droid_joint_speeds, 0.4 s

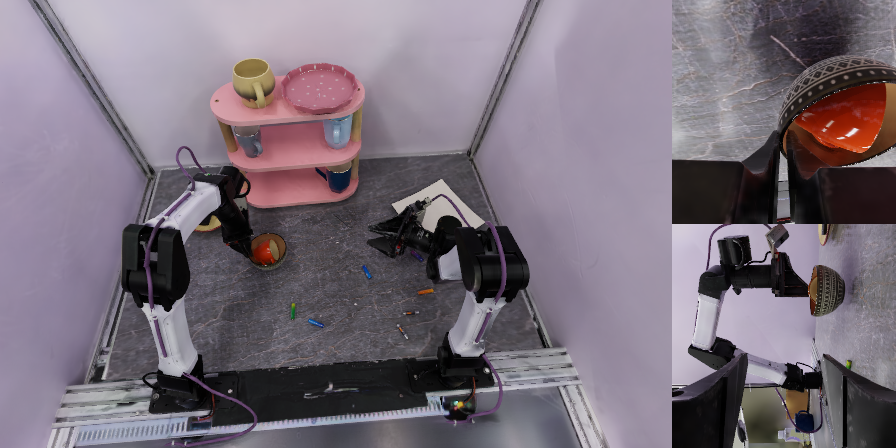R joints -3 105 28 73 -62 87, 330 -153 142, 50 87 -1, -2 0 -100, 61. L joints -13 115 93 -66 7 -22, 342 191 78, 1 -13 -99, 16 -98 13, 4. Camera -176 -25 925, 57 -3 -82, -7 -100 -1

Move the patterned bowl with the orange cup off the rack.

[0.00, 0.00, 0.00, 0.00, 0.00, 0.00, 0.27, 0.01, 0.02, -0.13, 0.15, 0.00, 0.01, 1.00]
